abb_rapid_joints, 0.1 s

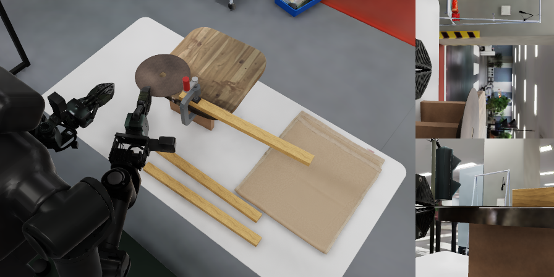R joints 5 -1 33 -99 -85 -2 2, 483 98 200, 87 50 2, 2 0 -100, 2. L joints 2 52 -52 -104 26 -32 51, 439 227 159, 100 0 0, 0 -100 1, 0. Camera -68 -611 1270, 41 35 -84, 64 -77 -1
T_ROB_R: MoveAbsJ [5.3,-1.2,32.7,-99.3,-84.8,-2.5,1.9], vmax, fine, tool0;
T_ROB_R: g_MoveTo 2.0;
T_ROB_L: MoveAbsJ [1.8,52.1,-52.5,-104.0,26.0,-31.9,51.4], vmax, fine, tool0;
T_ROB_L: g_MoveTo 0.0;

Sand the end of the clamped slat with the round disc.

T_ROB_R: MoveAbsJ [4.3,-2.7,34.4,-99.2,-86.2,-4.4,1.9], vmax, fine, tool0;
T_ROB_R: g_MoveTo 0.0;
